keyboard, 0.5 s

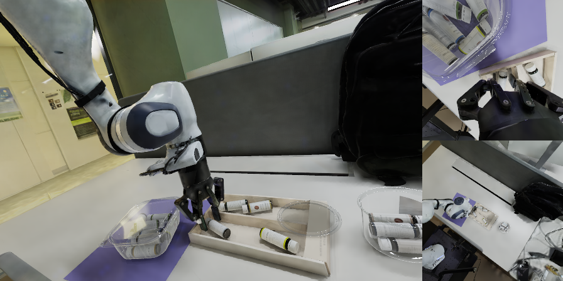R -75 315 445, 6 99 -8, 76 1 64, 36. Camera 341, -6 24 97, 97 22 0

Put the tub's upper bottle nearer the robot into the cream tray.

> d43 r60 s17 q6 j1
